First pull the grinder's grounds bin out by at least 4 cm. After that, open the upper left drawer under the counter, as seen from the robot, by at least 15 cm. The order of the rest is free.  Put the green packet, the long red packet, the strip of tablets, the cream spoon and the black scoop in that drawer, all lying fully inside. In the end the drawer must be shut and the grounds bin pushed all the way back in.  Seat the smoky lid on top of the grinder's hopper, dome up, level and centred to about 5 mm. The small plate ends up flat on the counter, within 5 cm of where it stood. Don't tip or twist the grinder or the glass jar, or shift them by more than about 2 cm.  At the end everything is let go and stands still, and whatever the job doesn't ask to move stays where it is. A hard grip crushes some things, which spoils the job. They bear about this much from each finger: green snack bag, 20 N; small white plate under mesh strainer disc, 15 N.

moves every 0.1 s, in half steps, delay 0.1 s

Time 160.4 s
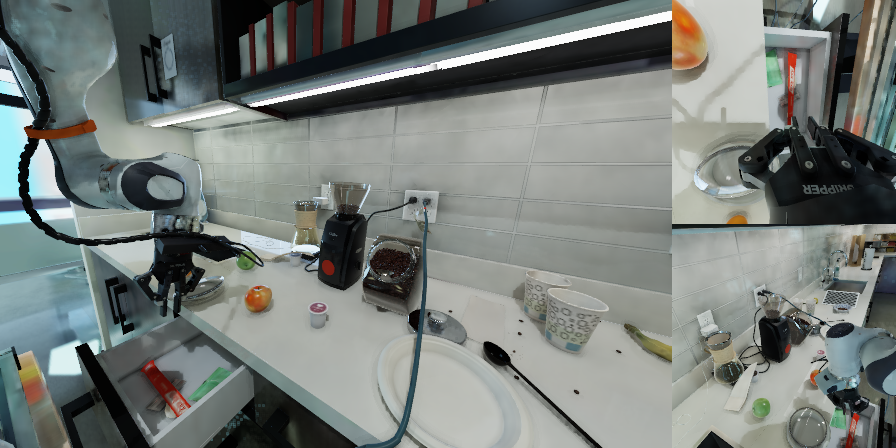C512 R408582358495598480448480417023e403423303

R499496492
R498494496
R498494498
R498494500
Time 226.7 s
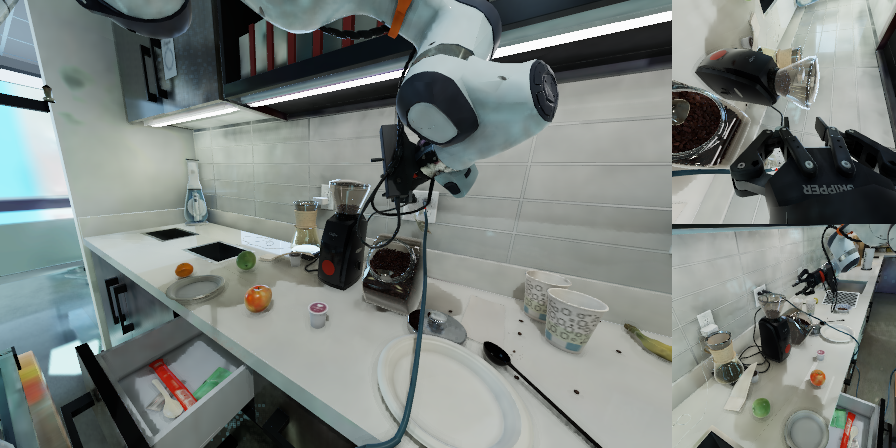C512 R534505395471534589489406533047e443440315

R496492498
hold
R498504500
R498504500
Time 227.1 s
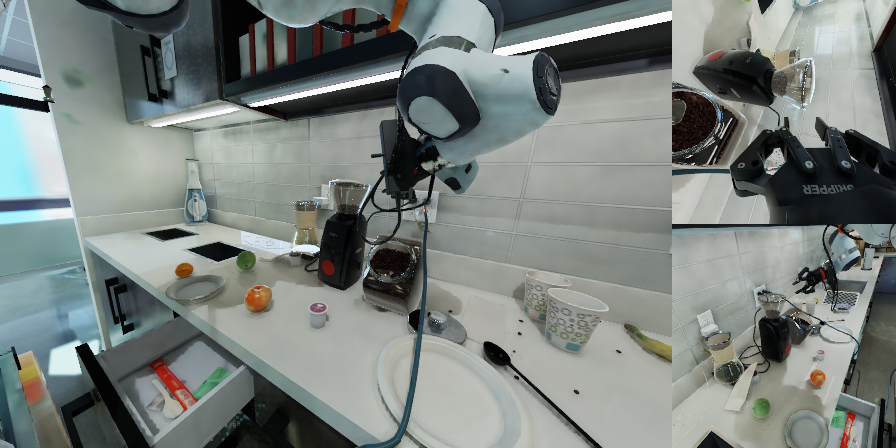C512 R533504395471534589489406532047e443439314

R498504500
R498504500
hold
hold
hold
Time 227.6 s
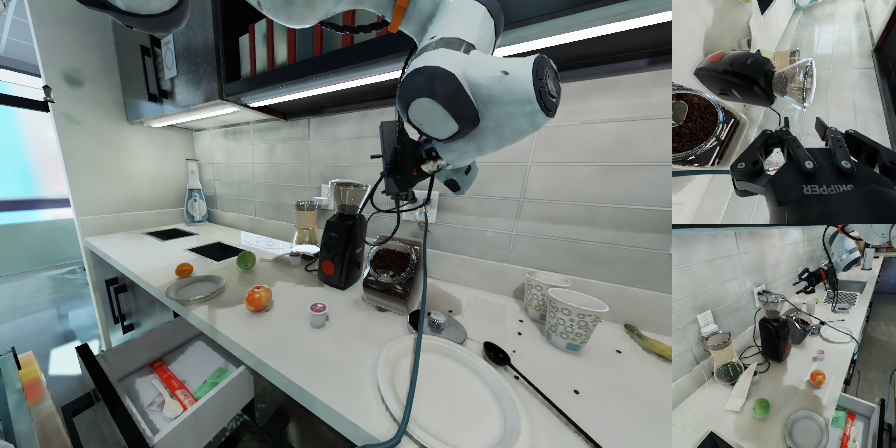C512 R533505394471534589490406532047e443439314

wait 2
R500502498500500498500e498498498
R501512490497496492500e500498494
R502528474491492483500e505498488
R505544456488486473500e509496481
R513556437483480461500e514496473
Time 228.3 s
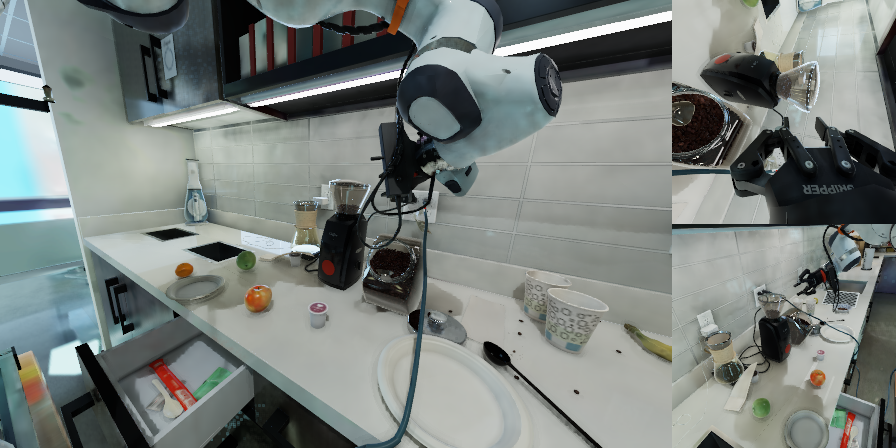C512 R532508392469538587485408535047e443439313

R520564419480474450500e517494465
R527568406478466442500e517494461
R534566392477458436500e517494457
R543564381475452432500e517494455
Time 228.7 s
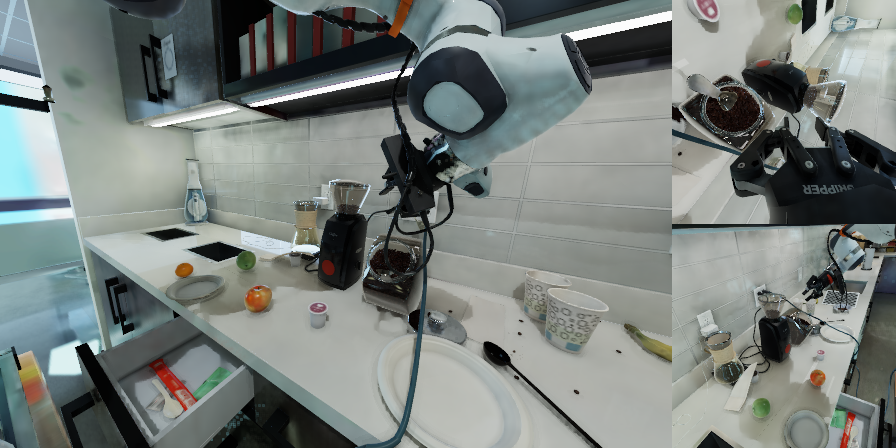C512 R533519377467556576458419541047e445438308

R552558369473444430500e517494453
R560548362473438428500e515494453
R567536359473434428500e512494453
R575524357473430430500e510494453
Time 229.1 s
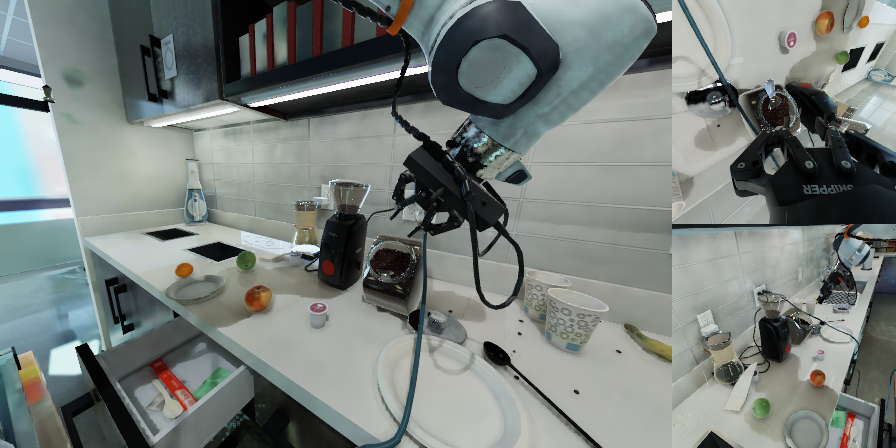C512 R539528355470577556423446534047e447436301

R579512357471428432500e505492454
R582500364473426436500e503494458
R584488372472428442500e503494462
R581480384474432450500e503496466
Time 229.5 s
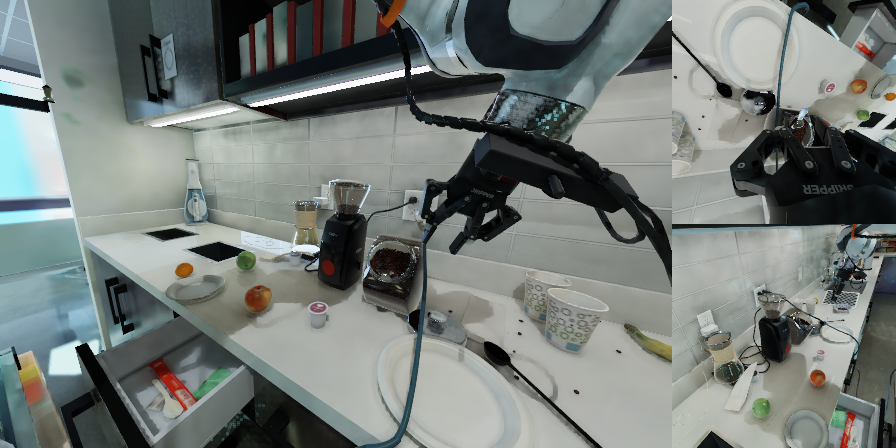C512 R549529333481593532403478508047e447435294

R576478399475440458500e502498470
R566478417479448464500e504498476
R557482438484458473500e503500480
R543488459489470481500e505502486
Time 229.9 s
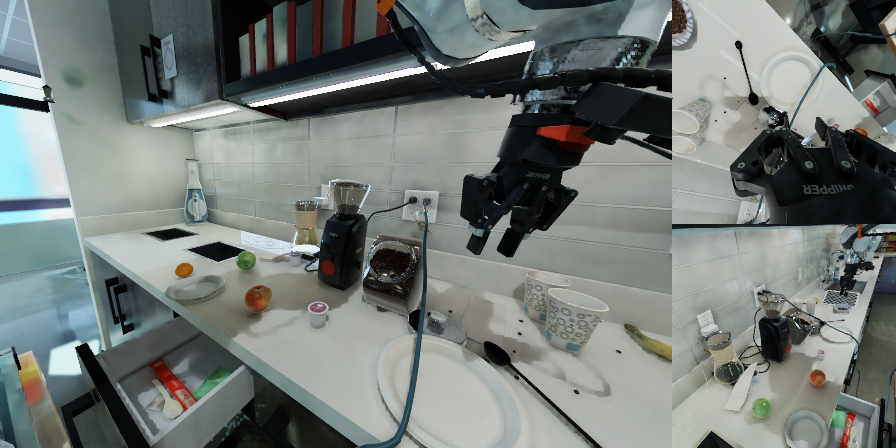C512 R557525318492598516402495483047e446434290

R530494480495480488500e507504492
R523500492499488492500
R518502497500492494500
R518504499500494496500
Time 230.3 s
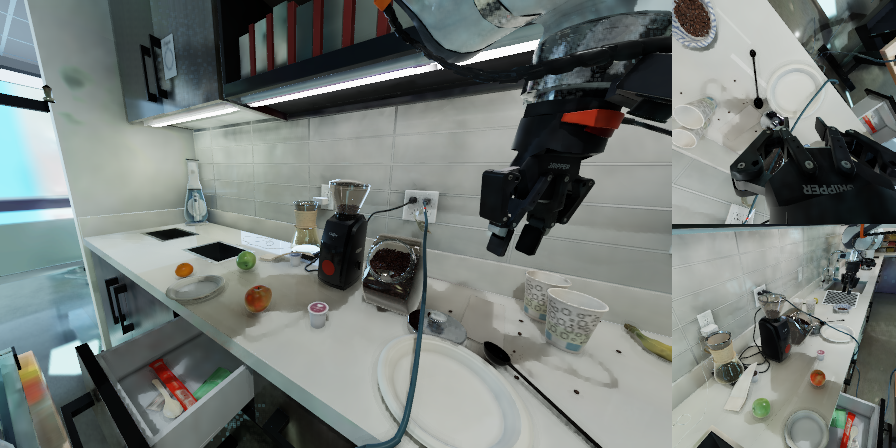C512 R559524316495599513403498476047e446433289

R516504499502496496500
R514504499
R512504499
R510506501
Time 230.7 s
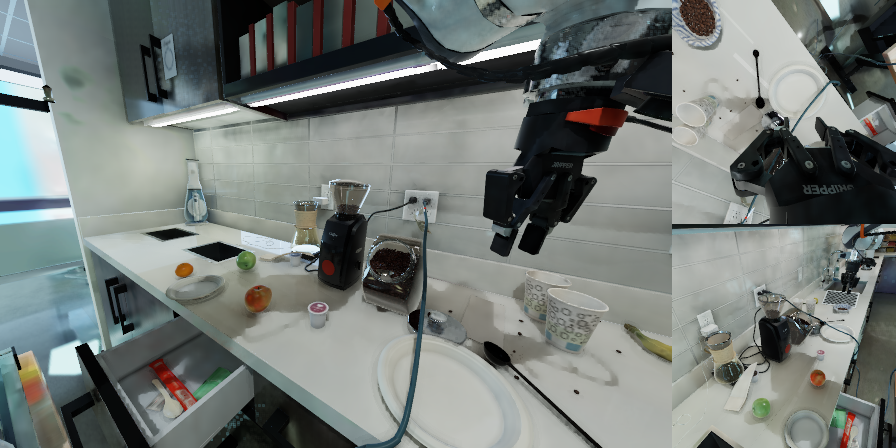C512 R560524315496599513403499475047e446433289

R508506503
R506506504
R504502504
R502500504
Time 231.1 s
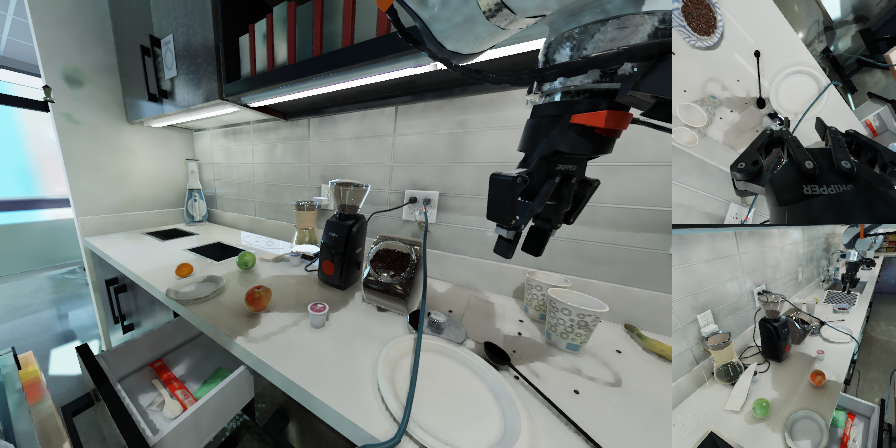C512 R561525315496599513403500474047e447434289

hold
hold
hold
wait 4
R514524503496500500483
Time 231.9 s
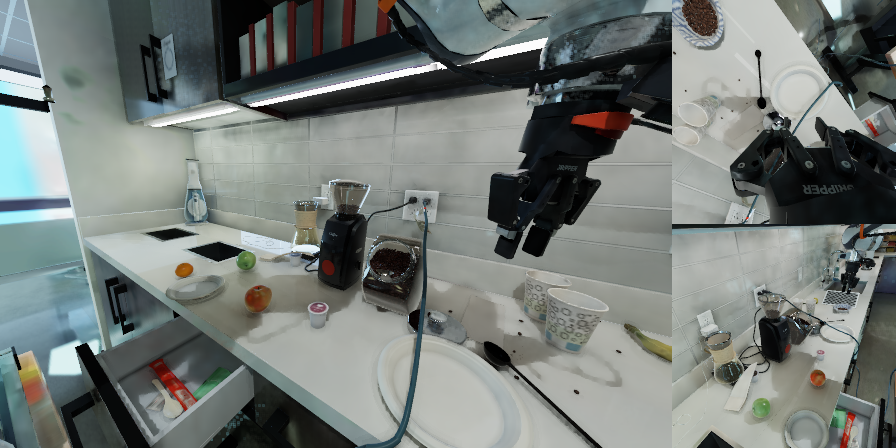C512 R561524316496599514403500475047e448435289

R532548506492500497483
R548568508490500497486
R560584508486502497495
R568590505482502497500
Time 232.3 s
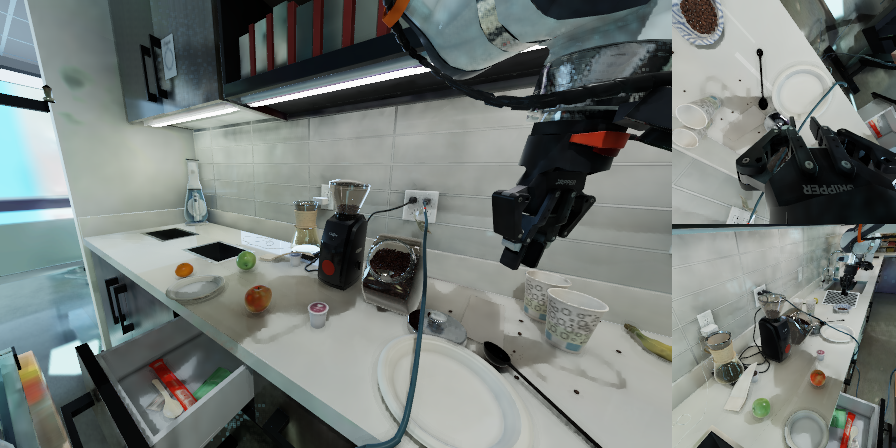C512 R565531317496599513403500474030e452438290

R570586503480502495500
R572584503480502495500
R572580501480502495500
R572576499480502493500
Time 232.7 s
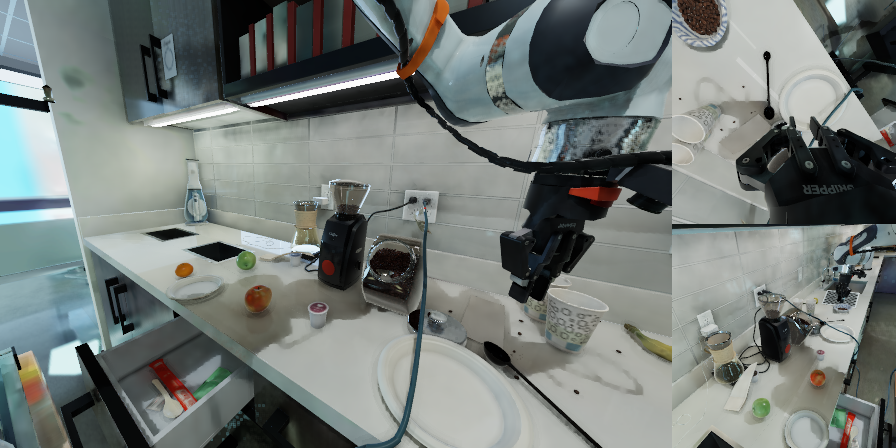C512 R573544319497600507403499474030e460446293

R574578499480502493500
R574580499480502493500
R572580499480502493500
R566586499480502493500
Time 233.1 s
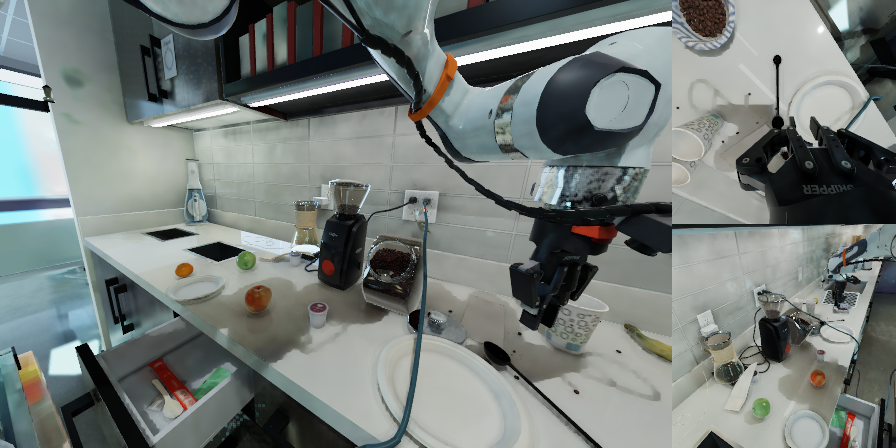C512 R580556320498600502403499475030e468457296

R558590498482502493500
R552590498484502493500
R546592497486502493500
R542586495486502493500
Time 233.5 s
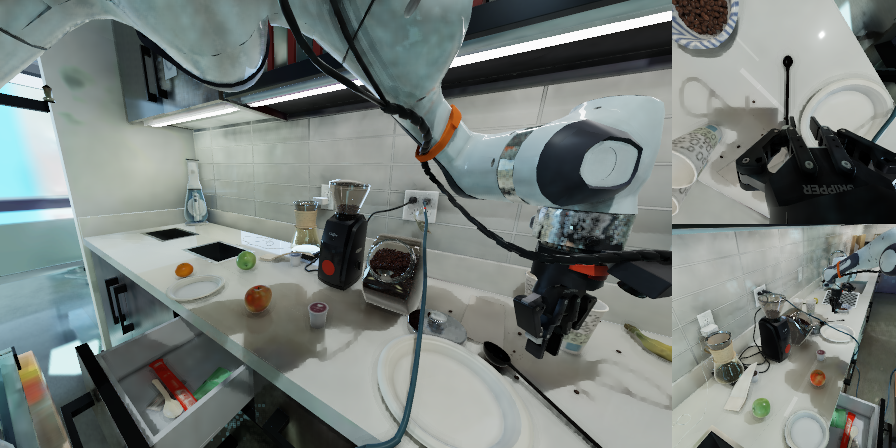C512 R586570321499600499403499475030e474468298

R536576495486502493500
R533564494488502495500
R529538494488500495500
R525530494490500493500
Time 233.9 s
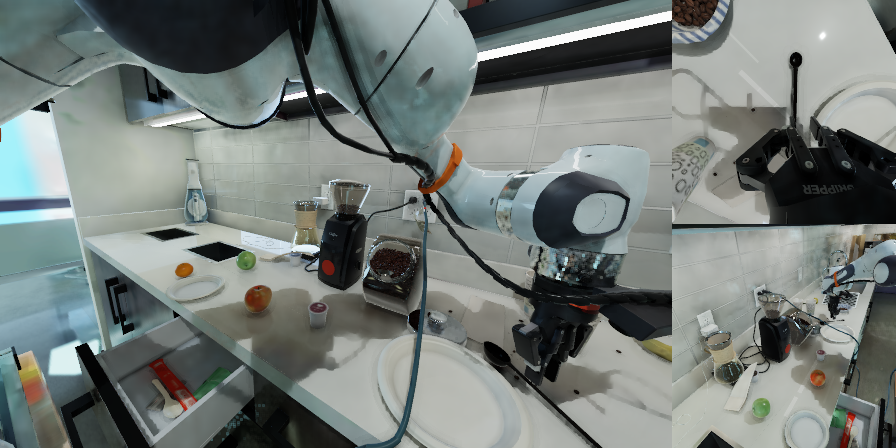C512 R588581321499600498403498476030e477476299

R519524493490500493500
R515522493490500495500
R513522491490500495500
R513518491490500495500
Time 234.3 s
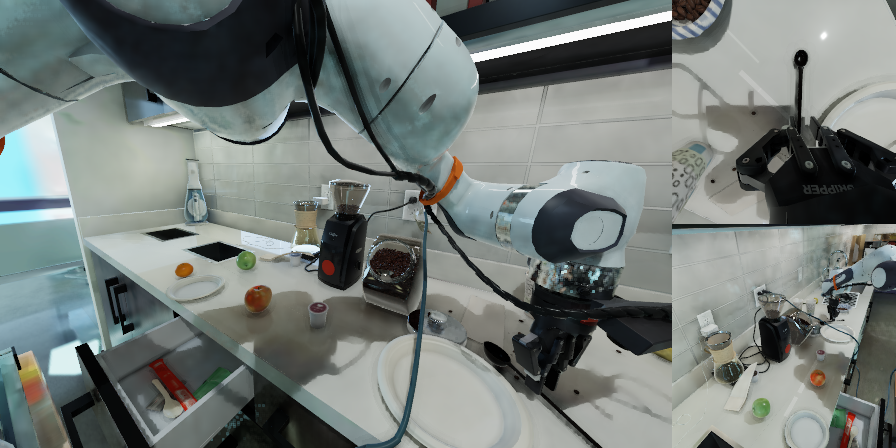C512 R589585321499600498403498476030e478480299

R513518491490500495500
R513518491490500495500
R513516493490500493500
R515514493490500493500
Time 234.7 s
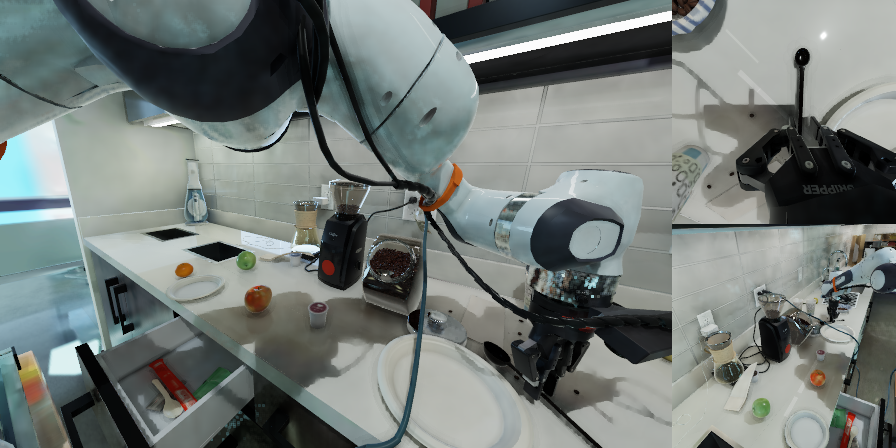C512 R589587321499600497403498476030e478482299

R513512493490500493500
R511508491490500495500
R511504491490500495500
R511502493490500495500
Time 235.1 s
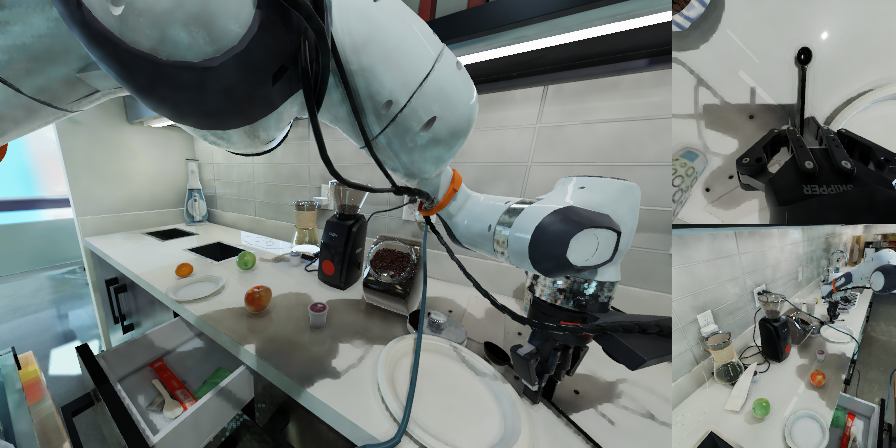C512 R589589321499600497403499476030e479482300

R511500493490500495500
R511500491490500495500
R511500491490500495500
R508500495492500495500
R506502496494500498500
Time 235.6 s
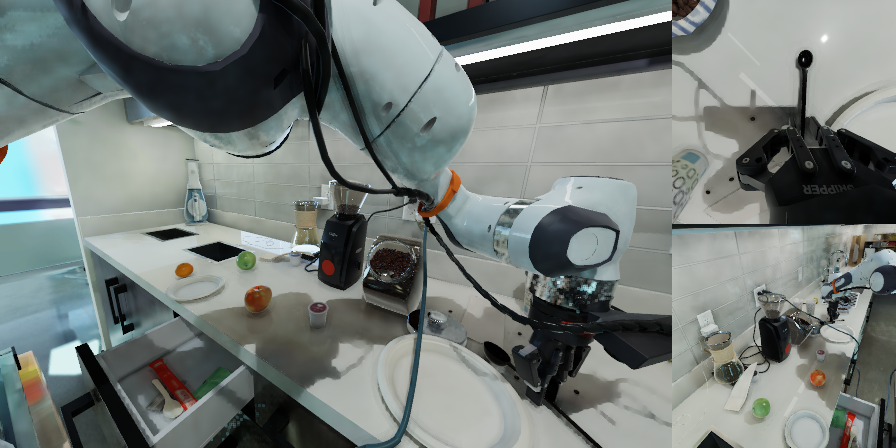C512 R590589321501600495403499476030e479483300

R504502498
hold
hold
hold
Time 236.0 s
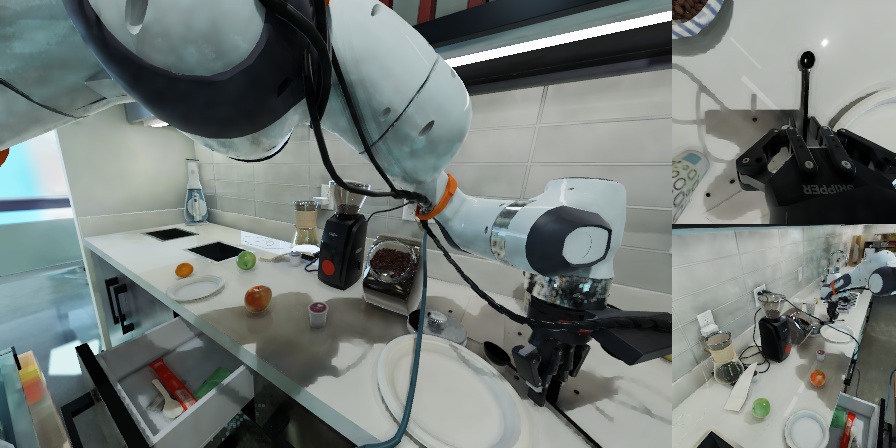C512 R591589321502600493403500476030e479484301

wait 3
R496498500
R496498500
R496498500
R494498500
R490496499
R490496499500500500471
R490496499500500500471
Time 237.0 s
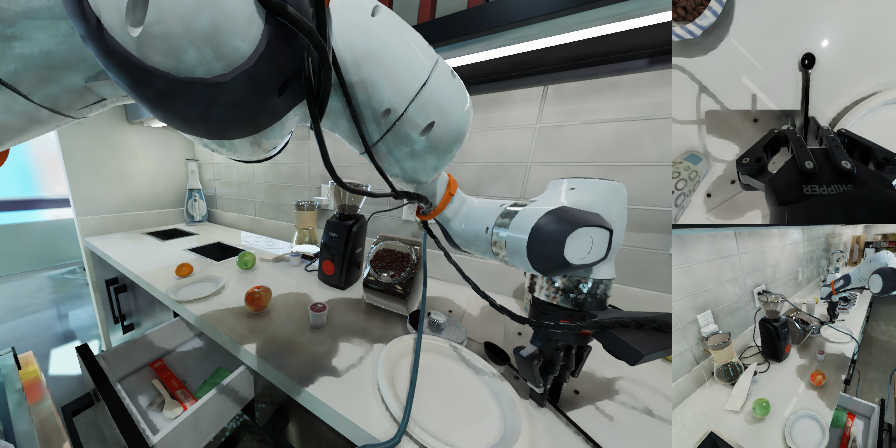C512 R591589320502600493403500476027e479484301

R490496499500500500473
R490496499500500500483
R490496499500500500489
R490496499500500500489
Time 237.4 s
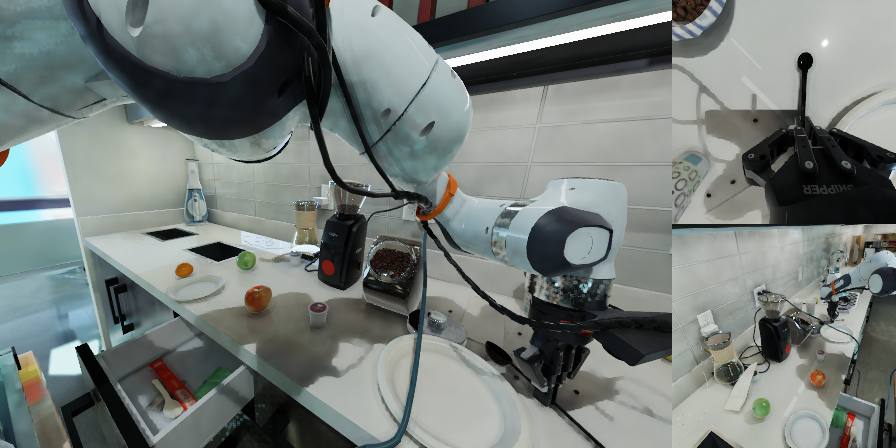C512 R591589320502600493403500476011e479484301

R492496499500500500489
R494496500
R498496502
hold
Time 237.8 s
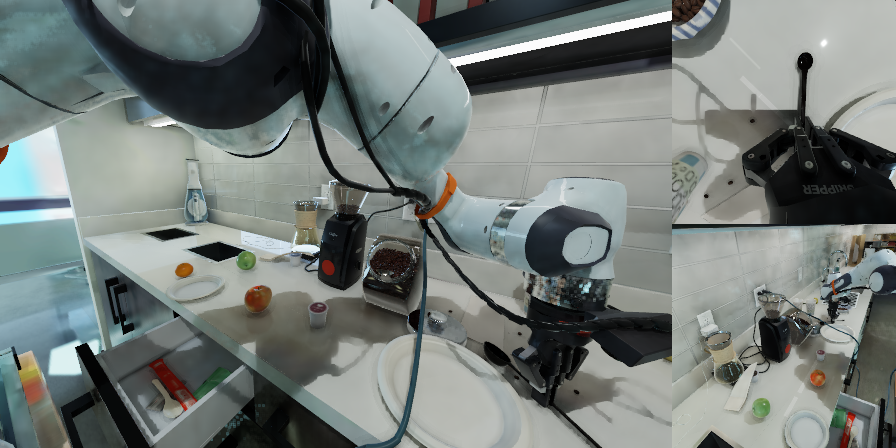C512 R590589320501600493403500476011e478482301

hold
R502478502
R502458500
R491416481
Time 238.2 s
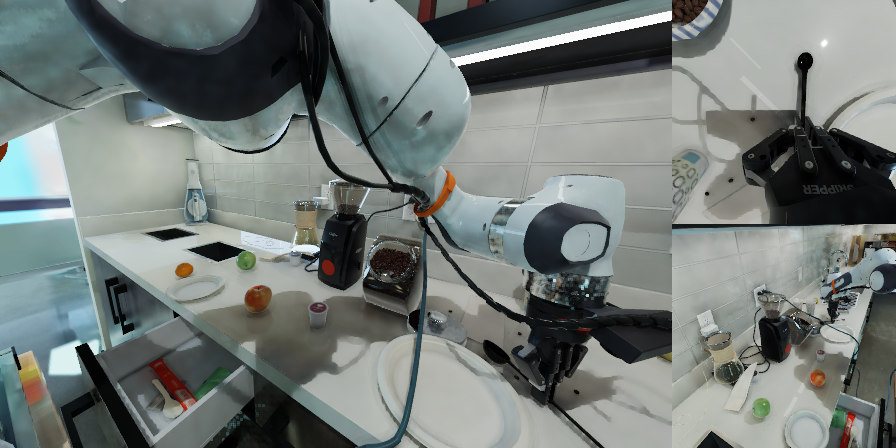C512 R590587320502600493403500476011e477479300

R479382464
R464358447
R453346434
R456390449499500508490
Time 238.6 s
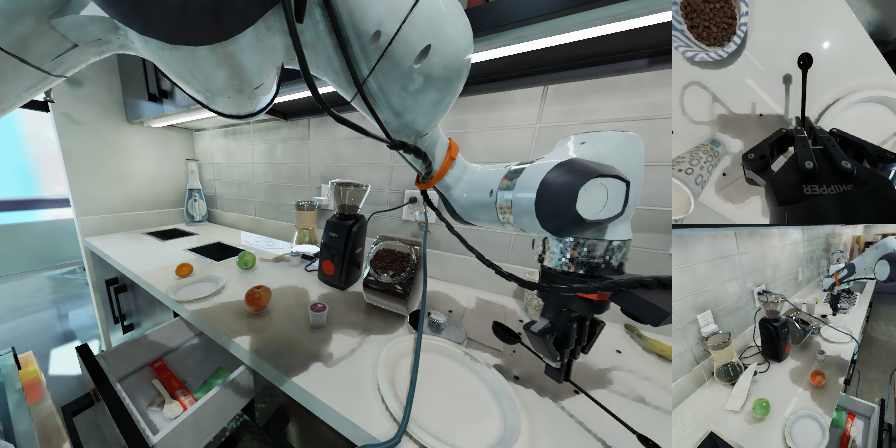C512 R589569316505600493403503477011e474469299

R462438465501498508490
R473482482500496506490
R482508493500496506490
R490514495500496506490
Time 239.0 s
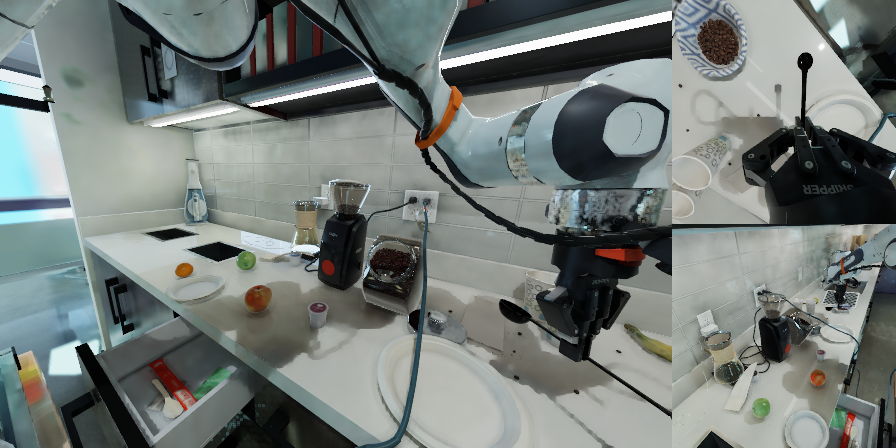C512 R585560312503600493402501478011e470459296

R498508498
R504502498
R506500498
R506500498
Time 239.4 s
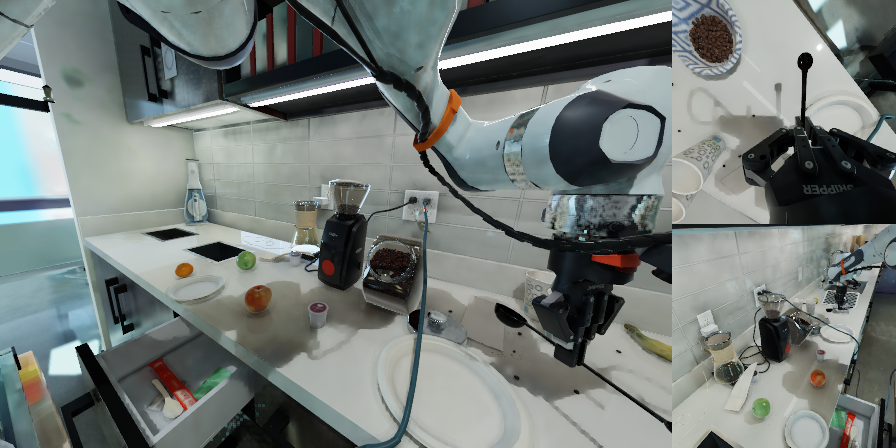C512 R584561312502600493403500476011e470459296

R508500501
R508500501
R508500501
R508502503
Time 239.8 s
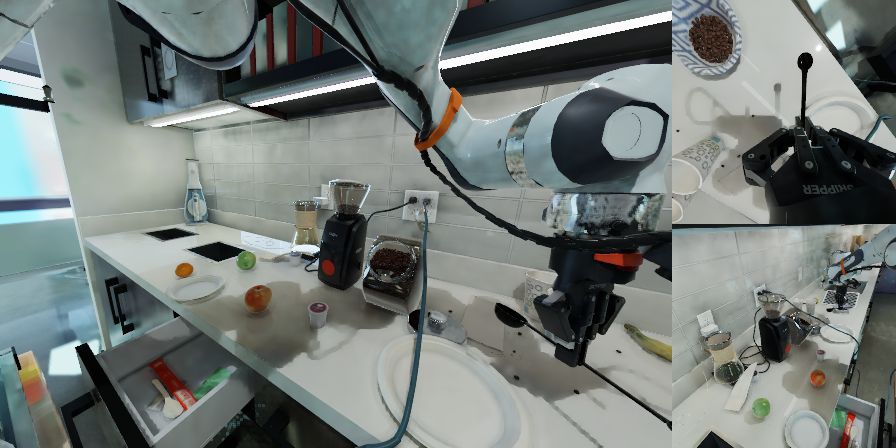C512 R584560311501600492403499476011e470460296

R506504502
R504504502
hold
hold
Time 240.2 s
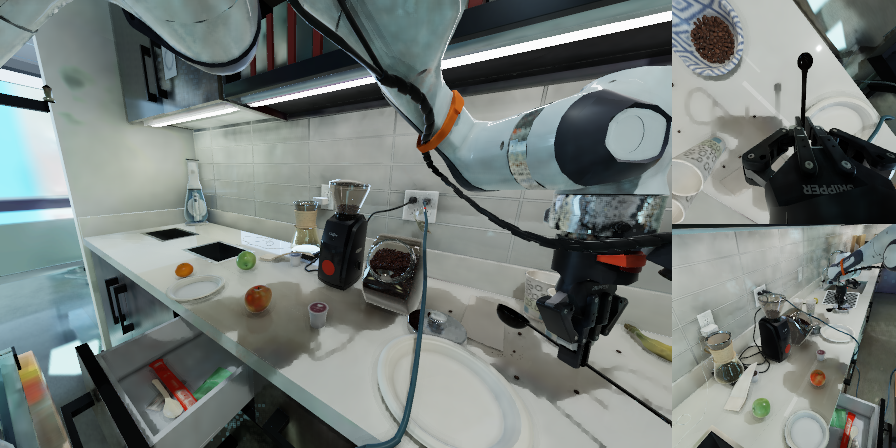C512 R585561311501600492403499476011e470461297

hold
hold
hold
hold
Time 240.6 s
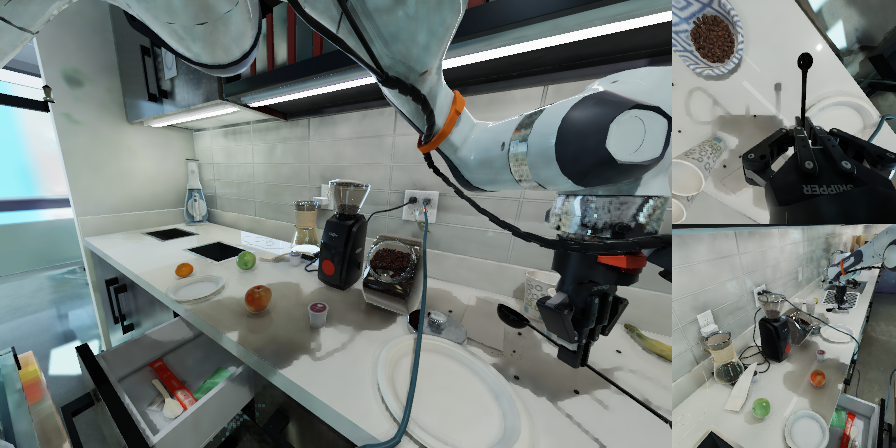C512 R585561312501600493403499476011e470460297

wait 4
R473486512500498500490
R448474524500496500490
R425462537500494500490
R427462533
R419458532498494496490
R414458530498496496490
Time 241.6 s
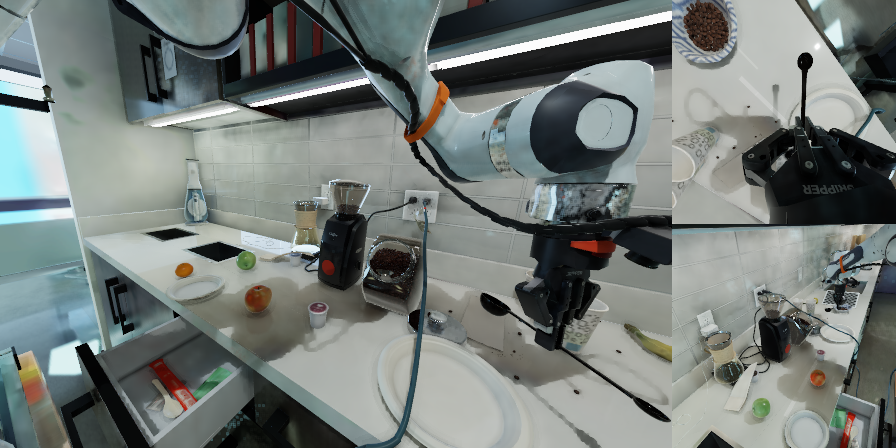C512 R578557317500600493404498473011e466454298

R403458531498496496490
R418468522
R414470522496496494490
R408474521494496494490
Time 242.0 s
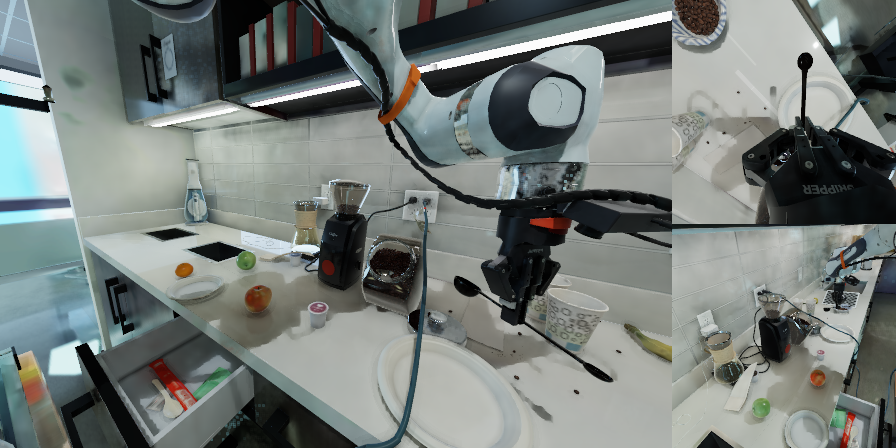C512 R568552322499600494405497470011e458445299

R400474525494494494490
R416478518494496494490
R412482518494494494490
R407486515495494492490
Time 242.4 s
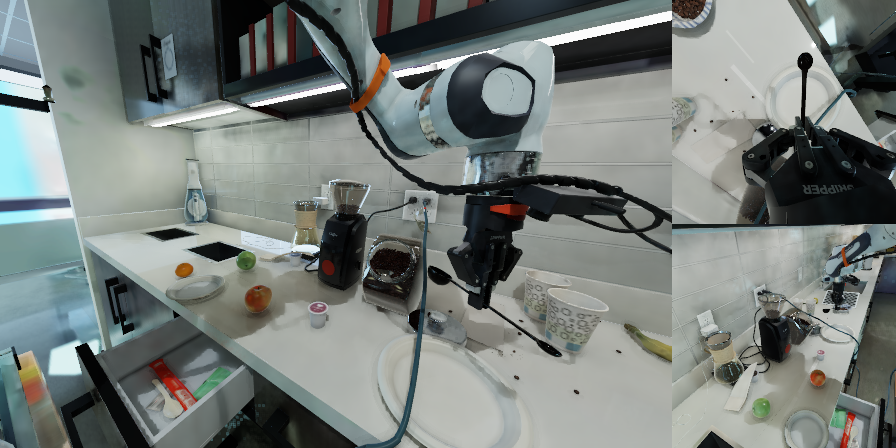C512 R557549326499600493406497467011e450439299

R399490517495492492490
R415490514495494492490
R409492511495492492490
R407496511493490491490
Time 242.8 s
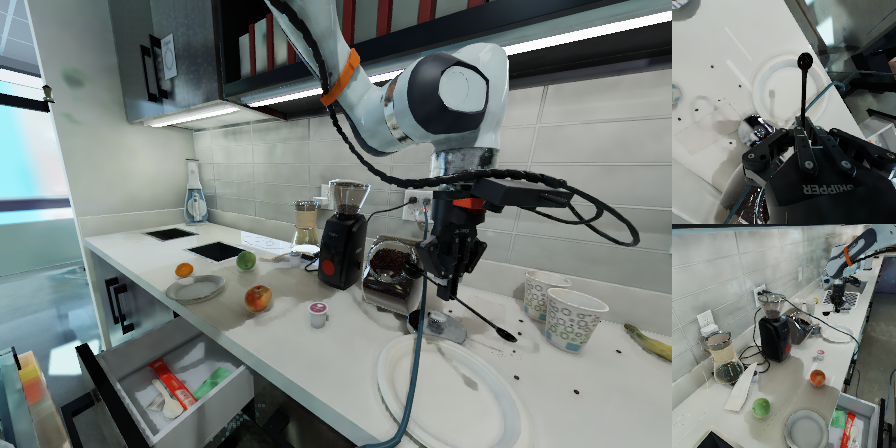C512 R546548329499600492407496463011e443433298

R397500512493488491490
R415500510495490492490
R411502509495490492490
R409504507495490490490
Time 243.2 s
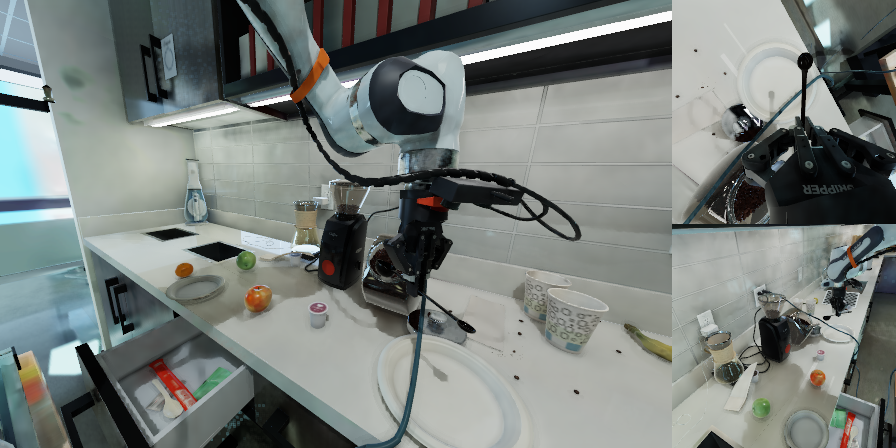C512 R534549332499600490409495458011e436429297

R401506509495488490490
R417504506495490490490
R413502508495490490490
R411502509497488490490
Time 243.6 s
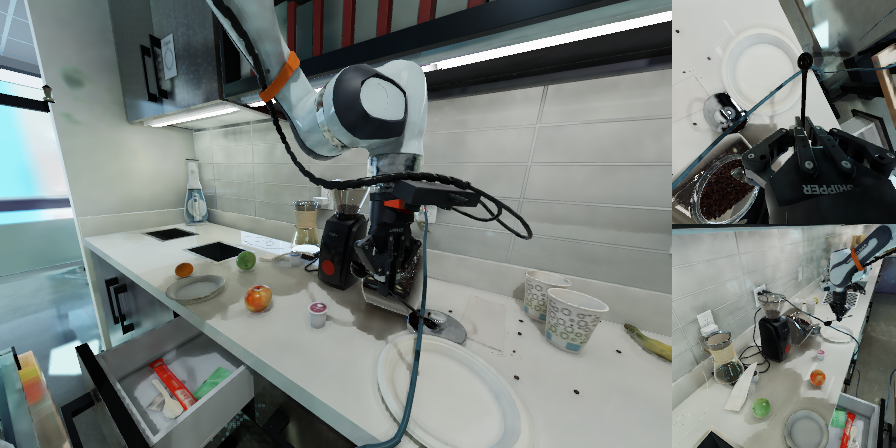C512 R522550334500599488412495453011e429426295

R403506513497488490490
R421504510497490490490
R417504512495490490490
R415504514495488490490
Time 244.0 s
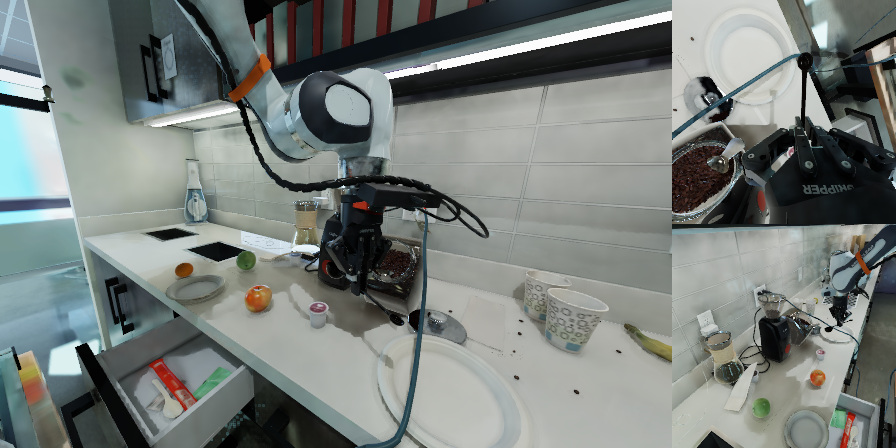C512 R512552336500599488414494449011e423424294

R406506519497486490490
R425504515497488490490
R423504514497488490490
R421504514497488490490
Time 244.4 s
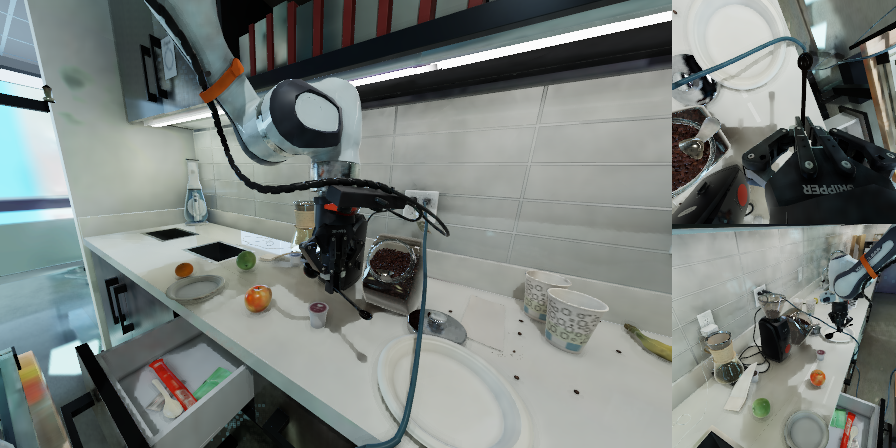C512 R499553340501599486418493444011e417422292

R410508519497486490490
R427506515497488488490
R425506516497488488490
R424506518497488488490
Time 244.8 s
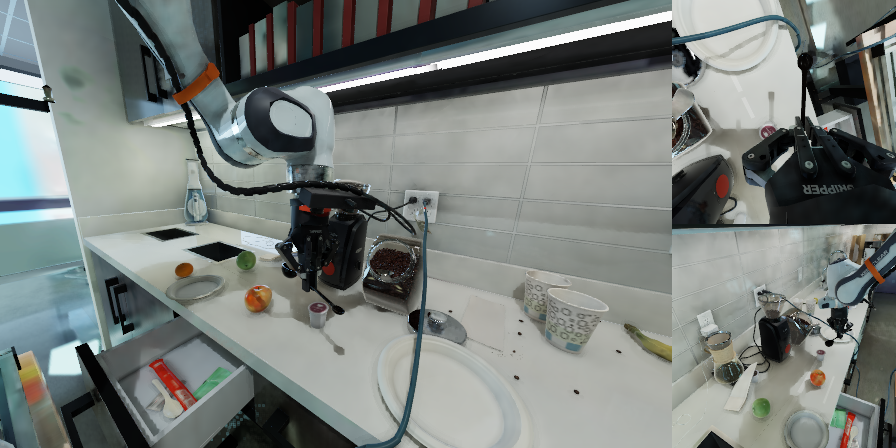C512 R488555344502599484421492439011e412421292

R416506524497486488490
R433504517499488488490
R430506519499488488490
R428506521499488490490
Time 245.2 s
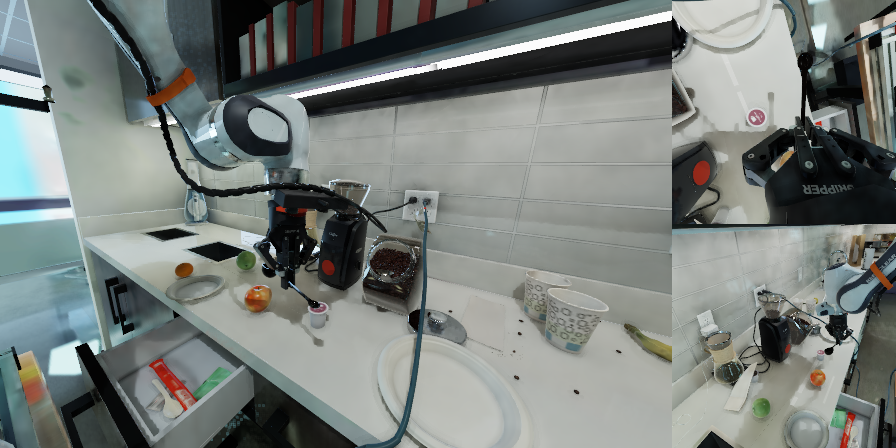C512 R477556348503598483425491434011e408420291

R418508526499486490490
R432506521499490490490
R428508521501490490490
R426510521501488490490
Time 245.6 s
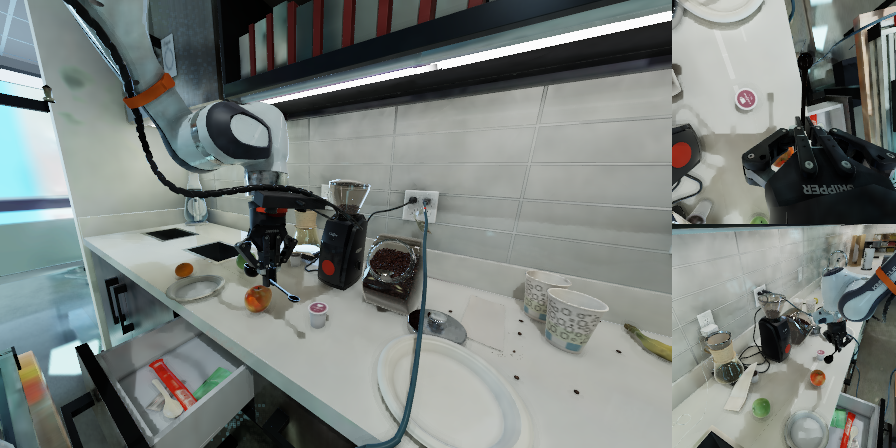C512 R466558352505598481429490430011e405420291

R416514524501488492490
R432510519501490492490
R427514517503490492490
R423518514503490492490
